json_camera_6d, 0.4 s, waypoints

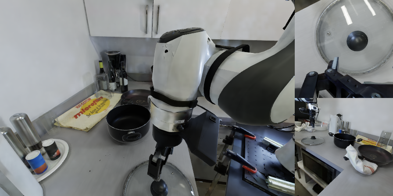R 45 198 345, -2 89 45, -52 38 -77, 88. Camera 496, 2 -89 -46
{"arm": {"position": [0.045, 0.198, 0.345], "rotation": [0.856, 0.249, -0.454, -0.517, 0.381, -0.766], "gripper": 0.088}}

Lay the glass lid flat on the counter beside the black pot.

{"arm": {"position": [0.045, 0.198, 0.346], "rotation": [0.854, 0.251, -0.455, -0.519, 0.380, -0.765], "gripper": 0.088}}
